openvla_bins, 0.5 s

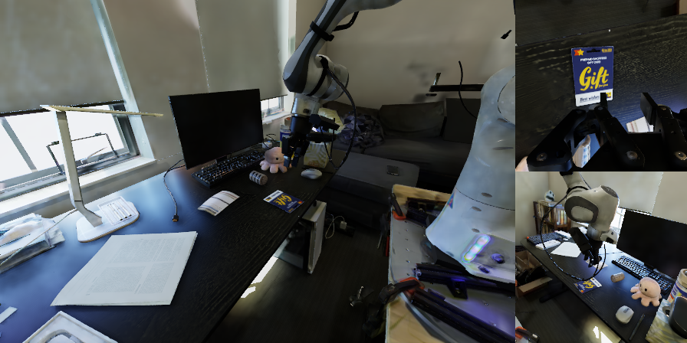R 119 -27 691, -20 95 25, -69 4 -72, 45. Camera 452, -5 -90 -44

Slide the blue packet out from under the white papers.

110 165 143 114 126 135 131
